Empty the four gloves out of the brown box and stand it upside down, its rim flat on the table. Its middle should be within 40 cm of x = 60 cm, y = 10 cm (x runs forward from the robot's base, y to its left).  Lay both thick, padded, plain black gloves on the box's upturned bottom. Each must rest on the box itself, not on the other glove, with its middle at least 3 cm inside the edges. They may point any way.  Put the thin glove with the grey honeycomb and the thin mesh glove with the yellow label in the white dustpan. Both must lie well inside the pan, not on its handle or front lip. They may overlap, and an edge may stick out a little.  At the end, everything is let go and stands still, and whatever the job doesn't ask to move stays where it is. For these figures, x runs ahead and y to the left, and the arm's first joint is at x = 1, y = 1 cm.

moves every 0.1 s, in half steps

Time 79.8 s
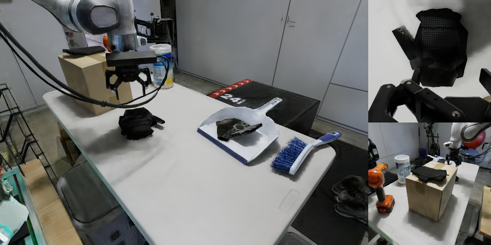C532 R449580414497600498405496469089e376467335

R517536496504498493500
R516534496505498495500
R516532496505498495500
R516532496505500495500
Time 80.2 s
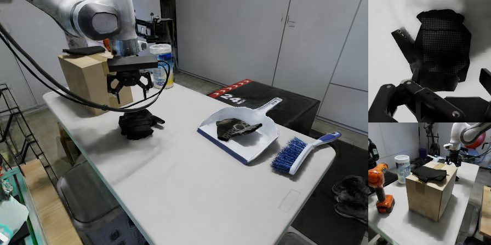C532 R449584414497600498405497469089e376467336

R516532496505500495500
R514526499505500495500
R514520499505500495500
R513514501505500495500
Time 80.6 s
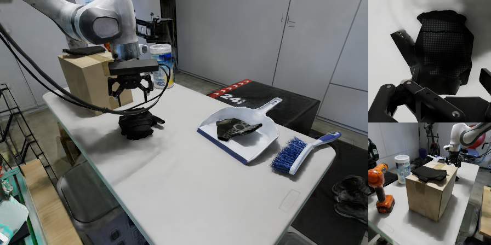C532 R450586413497600497405497469089e377467337

R513512501505500495500
R513512501505500495500
R513512501505500495500
R510510498
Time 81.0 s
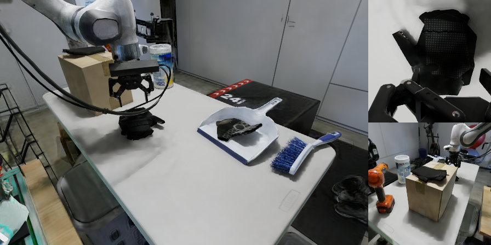C532 R451587414499600499405498469089e377467337

R506508499
R504502499
hold
hold
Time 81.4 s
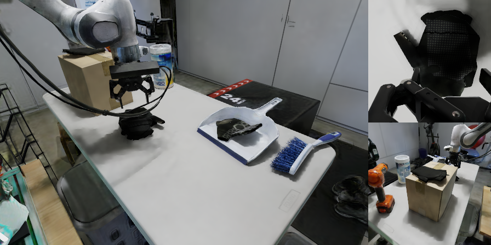C532 R451587413500600500405500469089e377467337

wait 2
R498504499
R498510499
R495516497
R495520497
R495522497
R495522497
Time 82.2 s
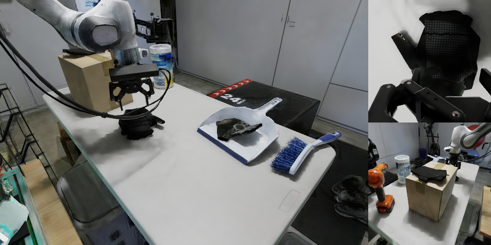C532 R451590413500600500405500469089e377467338

R495522497
R496522499
R496522499
R496522499
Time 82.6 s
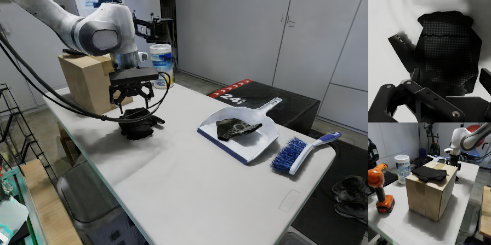C532 R450592412500600500405500468089e378468339

R496524499
R496522499
R496522501
R496522501
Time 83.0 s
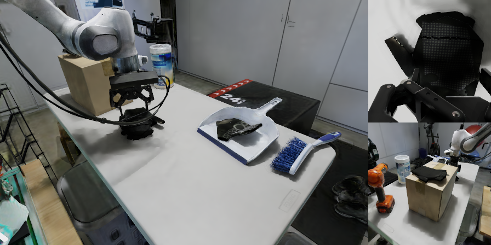C532 R450595412500600499405500468089e379468340

R494522501
R494524501
R494524501
R495522503
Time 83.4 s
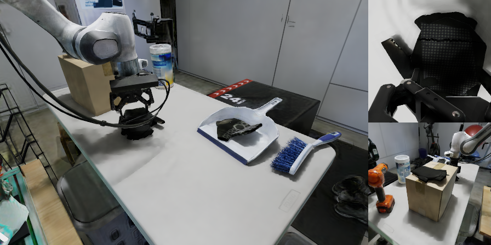C532 R450598412501600499405500468089e379468341

R495522503
R495522505
R495524505
R495524505
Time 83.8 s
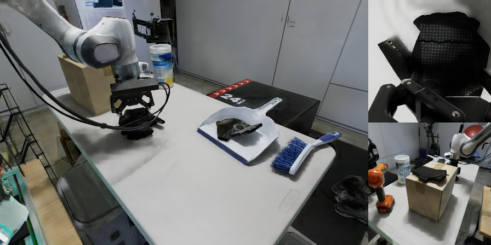C532 R450600411501600499405500468089e380469343

R495524505
R495522505
R495522505
R495524505
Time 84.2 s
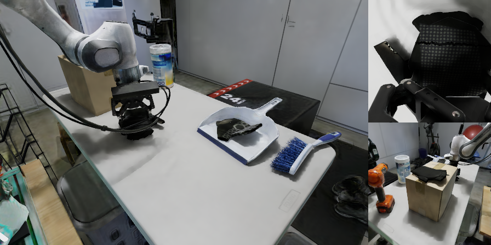C532 R450604411501600499405500468089e381469345

R495524505
R493526506
R493526504
R493528504
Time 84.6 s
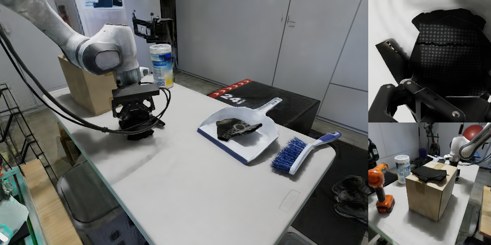C532 R450605412501600499405501468089e382469346

R500500500500500500500
hold
hold
hold
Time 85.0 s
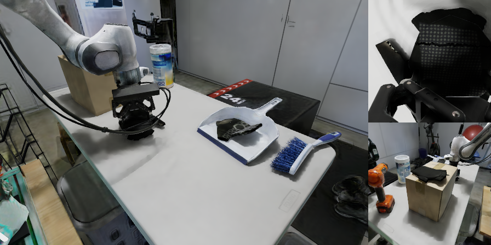C532 R450605412501600500405501468089e382469346

hold
hold
R499502502499500502460
R495504505499500502460
R495504505499500502460
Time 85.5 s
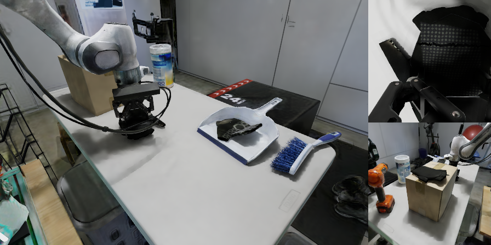C532 R451604412502600500405502468073e382469345

R492508502499500504460
R492512500497500505460
R492512500497500505460
R492496500497500505460
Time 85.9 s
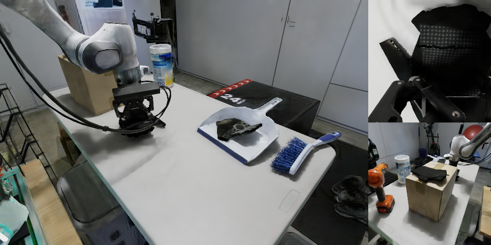C532 R451604412502600501405502468071e381469345

R492482500
R492450500
R492420500
R492382500
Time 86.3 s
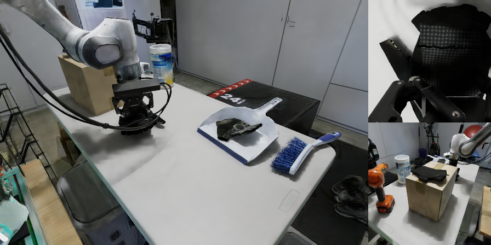C532 R451599413500600500405500467071e380469343

R493354498
R493380496
R492420492
R489460490
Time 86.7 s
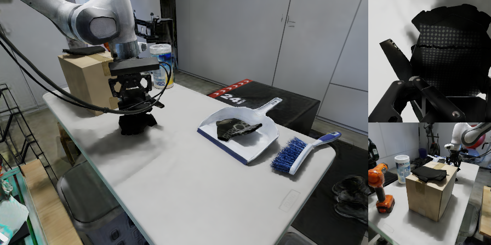C532 R451584414500600502406501466071e376467335

R490486492494504501490
R492496494494504501490
R492496494494506500490
R495496497496504499490
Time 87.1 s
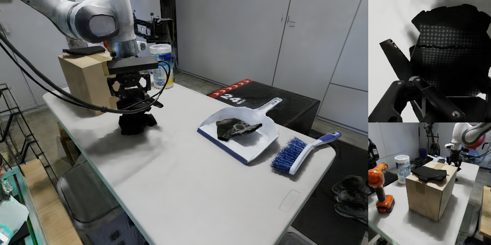C532 R450583413500600500406500467071e375467334

R498494499
R500494500
R502494500
R502494500
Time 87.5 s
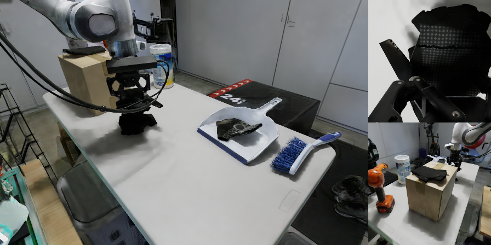C532 R450583413500600499405500468071e375467334

R500496500
hold
hold
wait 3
R517500496500512500490
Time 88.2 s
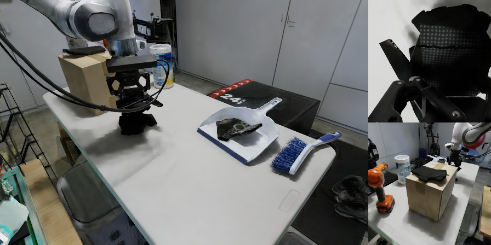C532 R450583413500600499405500468071e375467334

R537498493500524500490
R562496491500538500490
R580498490500546500490
R591502494500552502490
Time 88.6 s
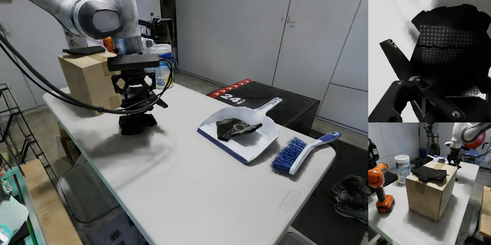C532 R457581410501600500401501485071e376467335

R594506495499554502490
R595508499499556504490
R592508504501556504490
R592508506501556504490
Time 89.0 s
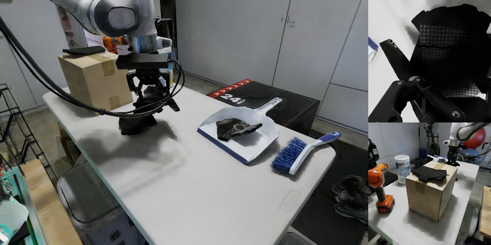C532 R470580407502600499401502512071e381468340

R592508506501556504490
R592508506501556504490
R594508505503556503490
R594508505503556503490
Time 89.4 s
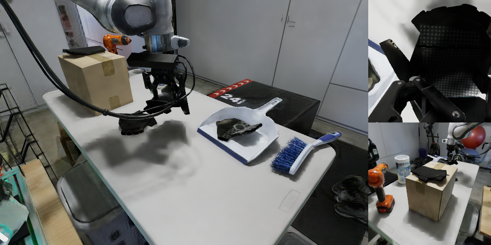C532 R482579406502600499408502539071e387471346

R596510505503556503490
R596510505503556503490
R596510505501556504490
R597508507501556504490
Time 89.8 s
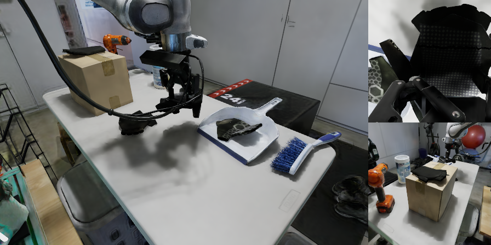C532 R495578404501600499422502563071e393474351

R598508506501556504490
R598508506502554501490
R600510506502554501490
R600510506502554501490
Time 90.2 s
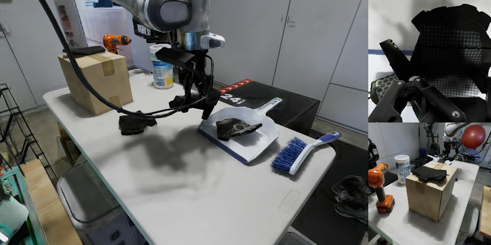C532 R507577402501600499442501581071e400479356

R600510506500556502490
R601510508500556502490
R601510508500554502490
R603510509502554501490
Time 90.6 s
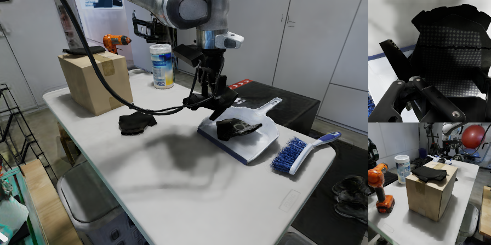C532 R519577400500600499467501594071e408485360

R603510509502554501490
R605512509502554500490
R605512509500554500490
R603520509500554500490
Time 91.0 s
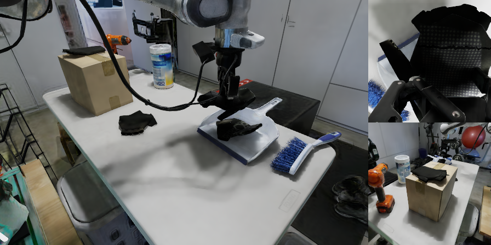C532 R532576398500600499495501600071e418494363

R602526512500552500490
R596544513502550500490
R588558515502548500490
R570570518500546500490
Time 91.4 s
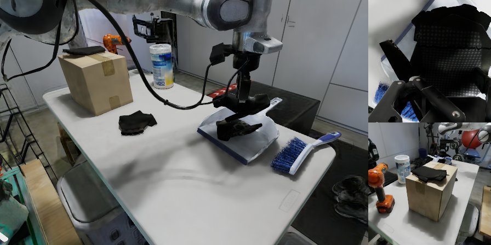C532 R543579396499600499522501598071e428506364

R555576521500542498490
R537576524500530498490
R525570527501518498490
R518558524501508498490
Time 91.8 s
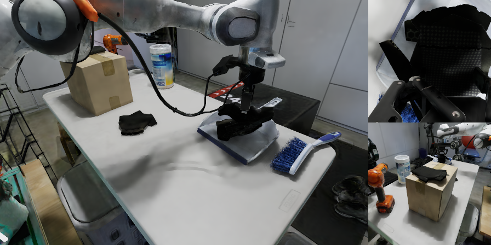C532 R547589396498600498537503593071e433516364

R518546522503504497490
R519538520505502495490
R519536520505500495490
R519536520505500495490
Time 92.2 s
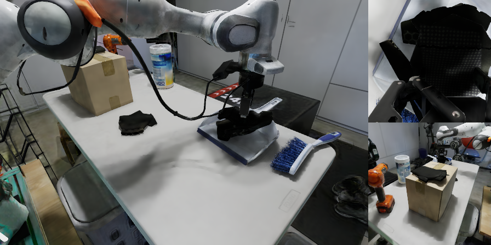C532 R547592396497600498538503592071e434518364

R517536520505500495490
R516538521505500495490
R516536521505500495490
R513532519505500495490
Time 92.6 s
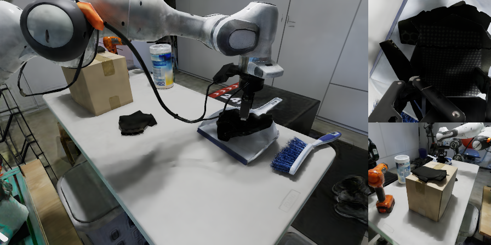C532 R548595396497600497539503592071e434519365

R513526519505500495490
R511522520505498495490
R511520520505498497490
R511520520505498497490
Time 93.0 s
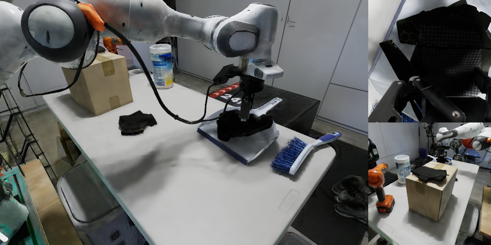C532 R548595396498600498539503592071e434519365

R511520520505498497490
R510518516
R509512510
R506506507
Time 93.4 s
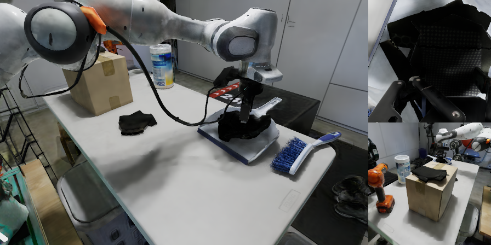C532 R549598398499600500539501592071e434520365

R503500503
R502496501
R502496500
R501496498
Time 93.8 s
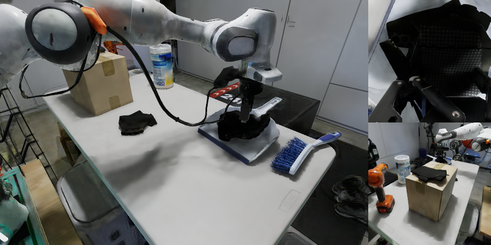C532 R549598399499600500538500592071e434521366

hold
hold
hold
hold
R500500498500502500518
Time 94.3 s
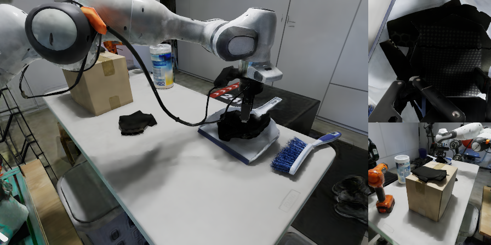C532 R549598398500600500538500593071e434521366

R500500498500502500518
R500500498500502500518
R498502499500502500511
hold
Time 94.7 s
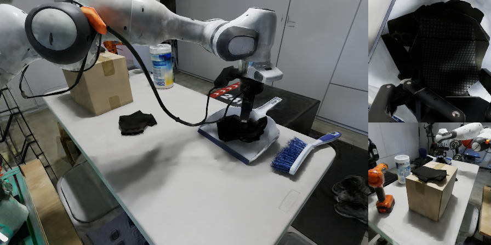C532 R549598398500600500538501593089e434521365

hold
hold
hold
hold
hold
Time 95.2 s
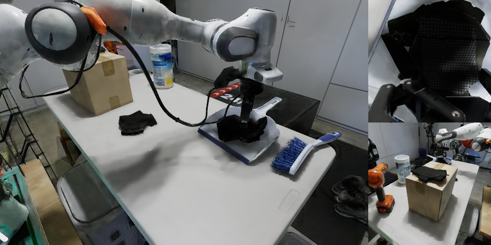C532 R549598398500600499538501592089e434521365

hold
R499498502
R497496503
R497496503
R497472503
R499450502
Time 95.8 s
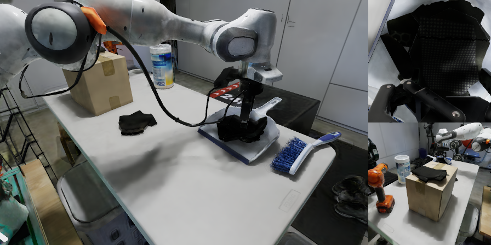C532 R550598398500600500538500592089e434520365

R490412502500504500500
R482384500499506502500
R451394502497512505500
R427414504497518505500
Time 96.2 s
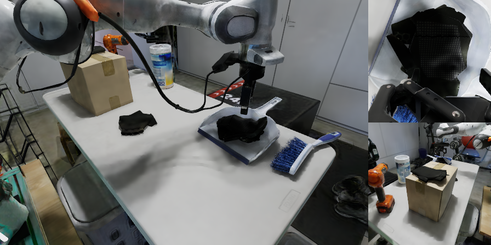C532 R548584400502600502542497591089e431514365

R408444504495522505500
R389476503493524506500
R385496502493524504500
R380510499495524503500
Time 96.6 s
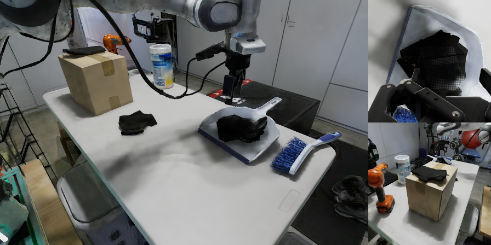C532 R536579404500600501553499585089e422502368

R405510493497516503500
R407508490496516501500
R406506488496518501500
R399506492496520499500
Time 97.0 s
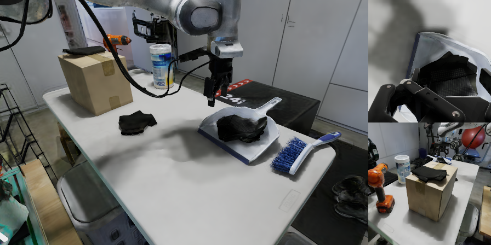C532 R524582406499600501561500579089e412493369

R418500492496514499500
R415500497496516499500
R413500497498518499500
R404502497498520499500
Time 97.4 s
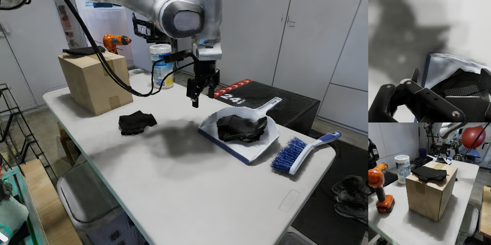C532 R512584408499600501568500573089e404486367

R424498494498514499500
R422498495498514499500
R420498495497518497500
R411500498497520497500
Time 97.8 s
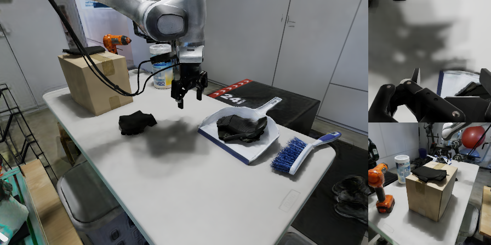C532 R500586409499600501575501567089e397481364

R429496497497514497500
R426496500498514499500
R423494498497518497500
R416498500497520497500
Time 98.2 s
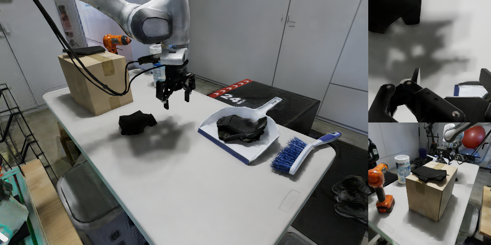C532 R488587411498600500580502559089e391476360

R435494498499516496500
R430494501499516496500
R430494499499518496500
R420496501499520496500
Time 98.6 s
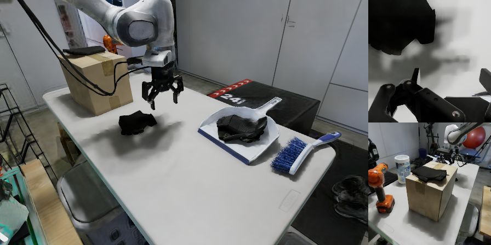C532 R477589413498600500586502551089e387473354

R438494501499514496500
R435494502499514496500
R431494503501516496500
R431494505501518496500
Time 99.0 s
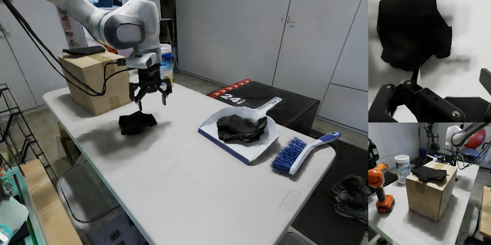C532 R465590415498600499590502544089e384471349

R430494507501516496500
R437492505501514496500
R450492504501514496500
R463490501501510496500
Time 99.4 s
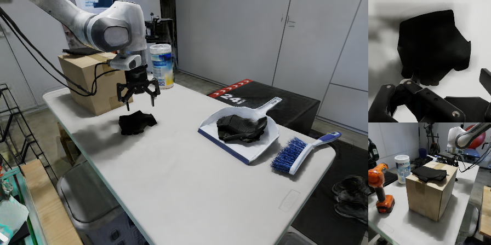C532 R454592416497600500593502536089e381469344

R473490500499506494500
R481490499499504494500
R487490499
R490490500
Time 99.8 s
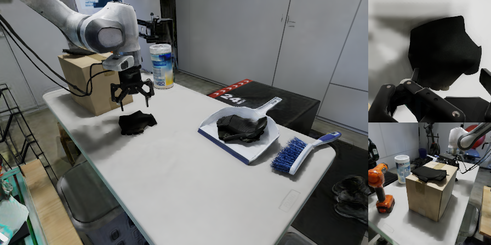C532 R449592417497600500594503534089e380468341

R494488500
R494488501
R494488501
R500488500
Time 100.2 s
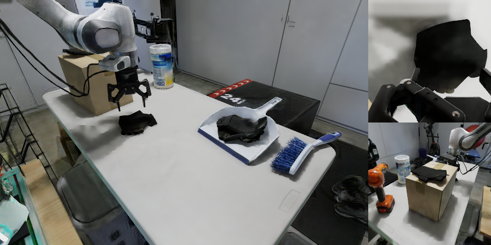C532 R447592417497600500594503533089e380468340

R506488499
R512488497
R514488497
R512488497
